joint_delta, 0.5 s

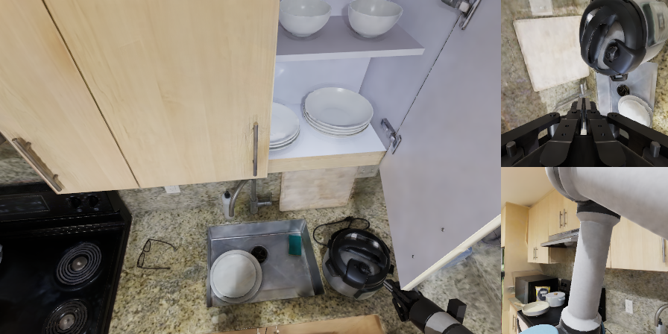R joints -260 -77 115 -120 -37 4, 408 -423 605, 78 21 -59, -62 7 -78, 1. Camera 153 -6 1432, 66 -1 -75, -2 -100 0

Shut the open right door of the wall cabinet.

R551605176886513229499
